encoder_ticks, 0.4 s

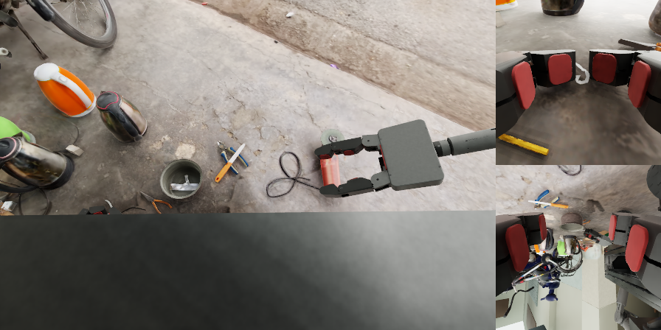R joints 148 -28 -15 69 -17 62 52, 423 -244 252, 1 85 -53, -100 1 1, 106. L joints -64 -70 142 -12 -43 -86 -6, 378 543 16, 90 -18 -40, -22 -97 -4, 2. Torso joints 27. Base. Camera 139 1 944, 41 -1 -91, -1 -100 0
3735,1731,1881,2835,1849,2750,2640,106,1315,1249,3663,1911,1564,1069,1974,2,27,0,0,2048

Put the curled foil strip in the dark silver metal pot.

3731,1729,1881,2826,1853,2752,2635,106,1321,1258,3663,1890,1562,1074,1982,0,34,0,0,2048
